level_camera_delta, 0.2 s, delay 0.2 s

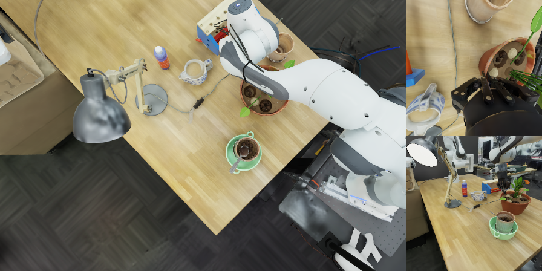R 185 946 346, 24 94 -23, 69 -34 -64, 7. Camera 1051, 0 100 9, 100 0 0

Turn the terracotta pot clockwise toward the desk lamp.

R532484520499547499493
